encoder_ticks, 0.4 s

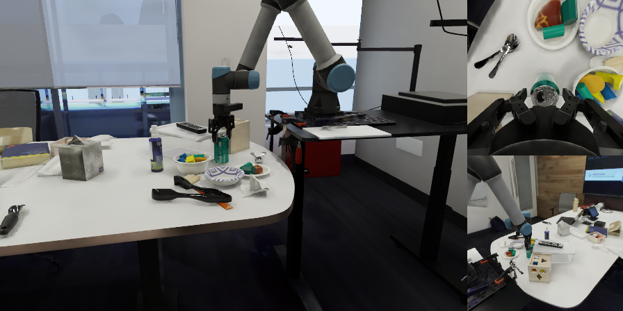R joints -185 -56 123 -157 -90 -135, 498 90 109, 0 0 -100, 77 64 0, 80. Camera 712 1554 478, -17 -94 -29, -98 18 -1
-57,1405,3453,263,1023,514,80

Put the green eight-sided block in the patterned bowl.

-56,1334,3450,338,1024,576,50
